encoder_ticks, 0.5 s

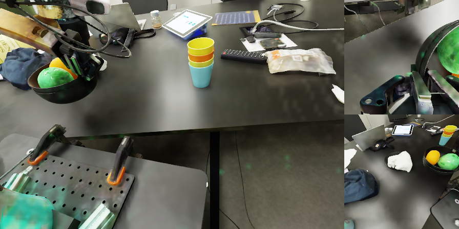R joints 0 -9 10 -166 44 155 -24, 330 72 136, 2 27 -96, 11 96 27, 10. Camera 47 -296 361, 64 31 -71, 31 -94 -14
2044,1945,2165,159,2546,3811,1777,10

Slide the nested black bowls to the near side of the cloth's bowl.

2067,2160,2178,238,2787,3940,1537,0
